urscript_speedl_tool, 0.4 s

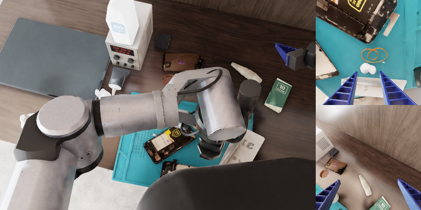R 309 534 342, -32 60 73, 93 5 37, 103. L 154 750 149, 12 99 -6, 43 0 90, 42. Camera 777, 0 94 33, 100 0 0

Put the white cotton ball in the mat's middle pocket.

speedl(in_tool([0.000, 0.000, 0.000, 0.00, 0.00, 0.00]), a=5) # right
rq_move(0) # right
speedl(in_tool([0.002, 0.001, 0.018, 0.00, 0.00, 0.00]), a=5) # left
rq_move(152) # left
